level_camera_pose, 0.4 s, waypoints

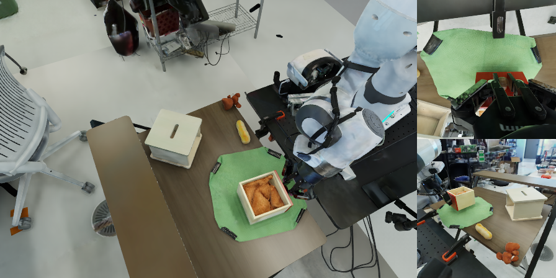R 240 782 274, -33 94 -10, 33 2 -94, 24. Camera 842, 0 86 50, 100 0 0
R560696319467594490533502406024

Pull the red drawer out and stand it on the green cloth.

R560699317467594489532500405000
